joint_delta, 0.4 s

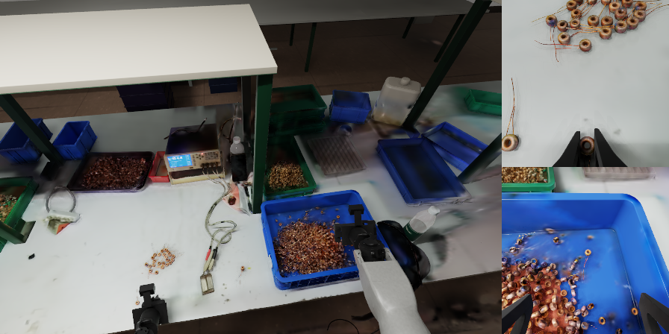R joints 5 -8 0 84 0 -28 0, 597 -299 155, 78 -8 -62, 1 -99 14, 89. L joints -23 9 7 -79 11 10 -4, 381 398 14, 71 21 -67, 21 -98 -8, 11. Torso joints -80. Base. Camera 158 61 975, 66 0 -75, 0 -100 0

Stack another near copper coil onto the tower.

L475501495429494540499489
